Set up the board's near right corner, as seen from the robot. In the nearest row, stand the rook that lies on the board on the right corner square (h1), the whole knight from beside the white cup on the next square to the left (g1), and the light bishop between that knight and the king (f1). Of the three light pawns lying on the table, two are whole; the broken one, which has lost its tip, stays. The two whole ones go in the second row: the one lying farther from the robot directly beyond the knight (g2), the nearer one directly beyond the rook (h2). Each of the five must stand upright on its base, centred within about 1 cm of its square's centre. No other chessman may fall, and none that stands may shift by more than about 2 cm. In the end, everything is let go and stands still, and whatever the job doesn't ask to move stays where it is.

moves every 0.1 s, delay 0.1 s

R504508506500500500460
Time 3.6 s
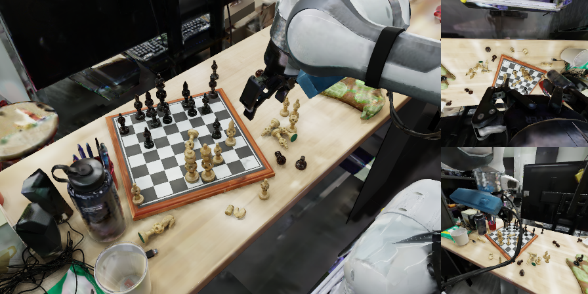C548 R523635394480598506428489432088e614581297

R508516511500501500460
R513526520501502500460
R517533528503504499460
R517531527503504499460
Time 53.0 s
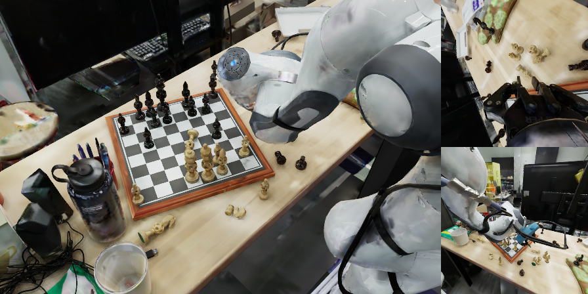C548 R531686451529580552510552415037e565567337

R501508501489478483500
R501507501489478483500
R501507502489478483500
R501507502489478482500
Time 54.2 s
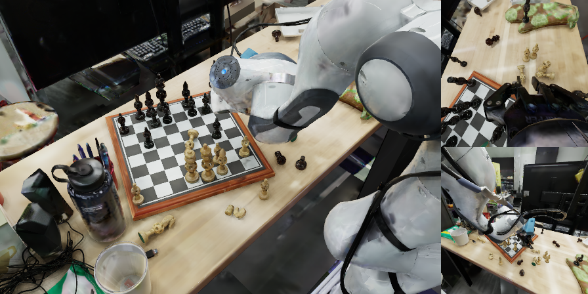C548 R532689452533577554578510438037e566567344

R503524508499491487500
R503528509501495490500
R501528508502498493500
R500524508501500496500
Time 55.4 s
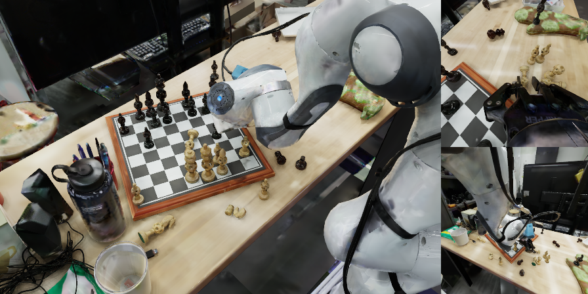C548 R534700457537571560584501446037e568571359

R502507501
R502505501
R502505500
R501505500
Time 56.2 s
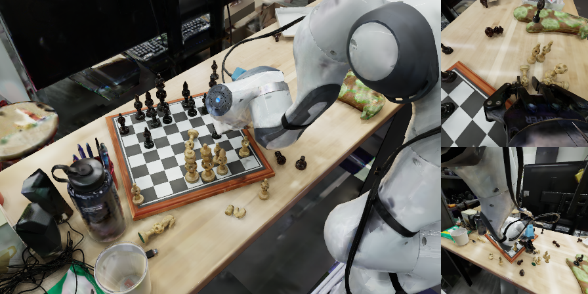C548 R535702458539571559583500445037e568572362

hold
hold
hold
R501499499500500500464
R501499499500500500464
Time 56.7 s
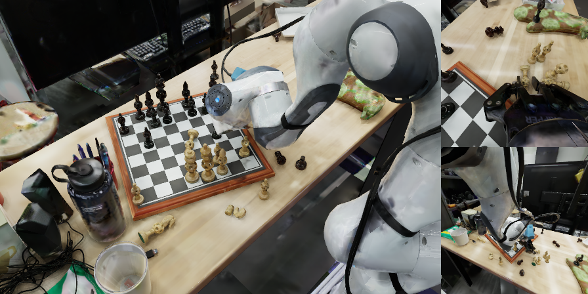C548 R534702458539571559583500445033e568572362

R501499499500500500467
R501499499500500500477
R501499499500500500480
R501499499500500500480
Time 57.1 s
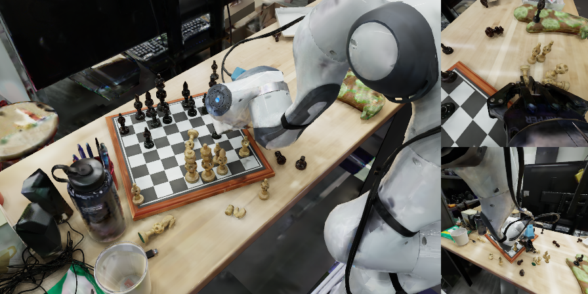C548 R534702458539571559583500445020e568572361

R501499499500500500480
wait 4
R500489498
R499478497499500501490
R492470491495498506490
R484465486492496512490
R482467483490496517490
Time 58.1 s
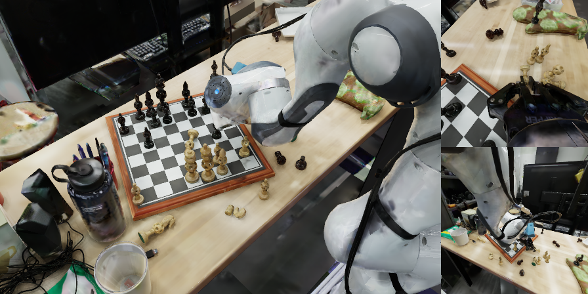C548 R532697456536575555583502444020e568570355

R485471482489497519490
R488477481489498521490
R489482482490500522490
R489485483490502522490
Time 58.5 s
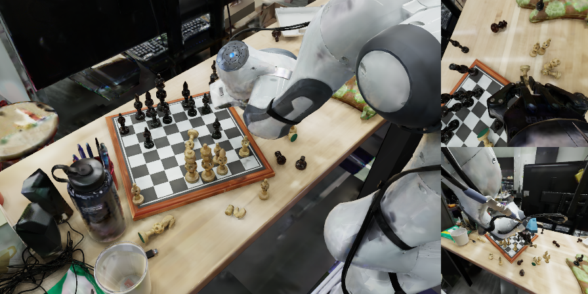C548 R527689451518588544580513442020e567567343

R488487483490503522490
R485488483490504522490
R485489484490504521490
R485490484490504521490
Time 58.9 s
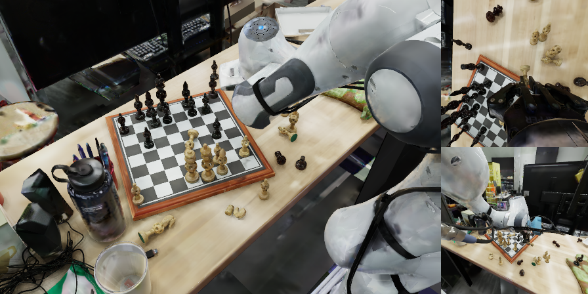C548 R523685447499595533572524434020e568566336

R485491483489504520490
R486492481487504520490
R486492480485504520490
R485491481484504520490
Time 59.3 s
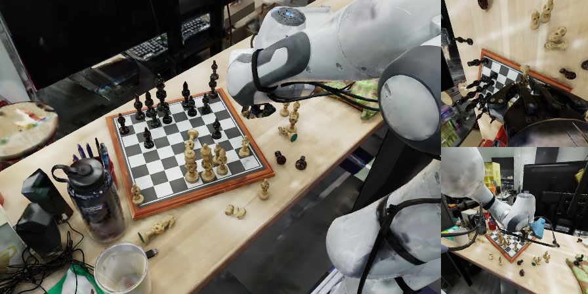C548 R519682442480595522560530426020e571566334

R483489483484504520490
R482489484484504520490
R481489484484503520490
R482490484483503520490
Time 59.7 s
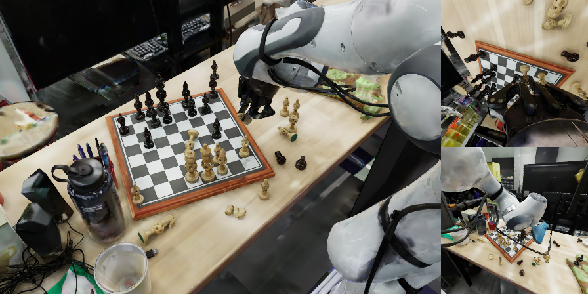C548 R515679437462592509548528417020e573566333

R482490484483503520490
R483491484483503520490
R484493484483503520490
R485496484482503520490
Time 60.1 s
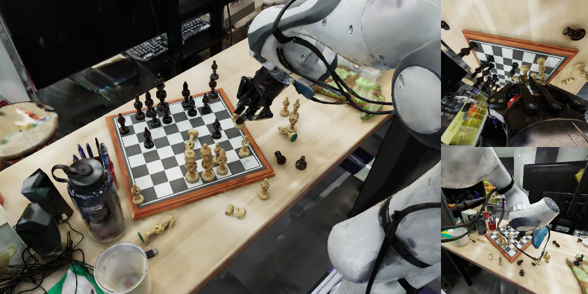C548 R511676431444583496538521410020e574566334

R486499484482502519490
R489505483482503517490
R492510483482504515490
R496518485485504511490
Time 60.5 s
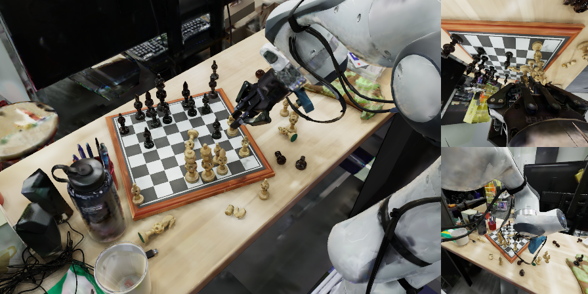C548 R508675425431571485530510405020e575566336

R500522486489503507490
R502522489492502505490
R501517492494501504490
R501514496496500503490
